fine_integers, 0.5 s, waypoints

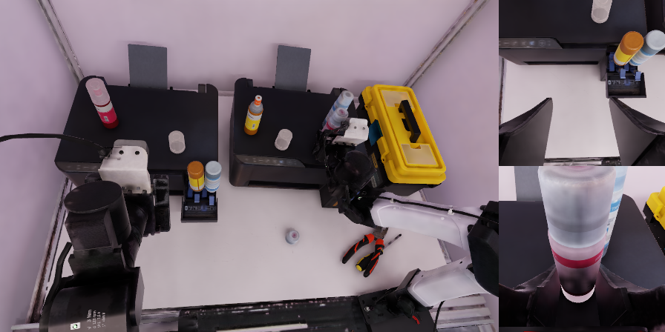R 435 -181 213, 97 -23 -2, -23 -97 1, 36. L 264 287 319, 86 -12 -50, -14 -99 0, 61. Camera 36 211 821, 46 -22 -86, -20 -97 15
43509,-18107,21273,21179,-2369,20650,3632,26354,28696,31862,26580,-1885,15276,6129

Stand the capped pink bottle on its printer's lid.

43530,-18081,20811,21302,-2304,20469,5810,26359,28696,31867,26578,-1983,15218,6168
